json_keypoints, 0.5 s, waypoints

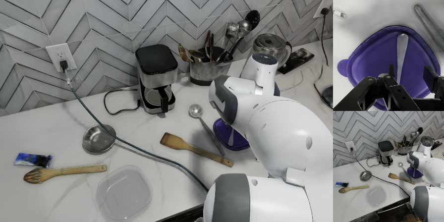R 540 -232 70, 0 0 -100, 47 88 0, 47. Camera 99 126 801, 61 -12 -78, -18 -98 1
{"arm": {"points": [539.2, -232.2, 189.5, 524.1, -261.3, 69.4, 555.3, -202.4, 69.7]}}

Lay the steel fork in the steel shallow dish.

{"arm": {"points": [543.7, -241.7, 182.0, 527.5, -270.2, 61.8, 560.3, -211.8, 62.1]}}
